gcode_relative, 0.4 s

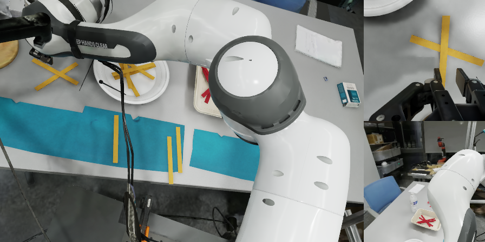R 493 477 71, -3 -3 -100, -99 12 3, 27. Camera 53 246 865, 45 -17 -88, 27 -91 31

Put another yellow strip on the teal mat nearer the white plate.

G91 G1 X-2.4 Y0.0 Z-24.5 A-0.1 B0.0 C-0.1 S26.4
